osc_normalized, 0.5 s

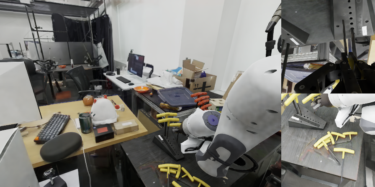R 594 24 155, 61 -43 -66, 57 82 -1, 9. Camera 251 595 618, 71 -60 -36, -64 -77 1

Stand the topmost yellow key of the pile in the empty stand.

[0.006, 0.001, -0.006, 0.000, 0.000, 0.000, 1.00]
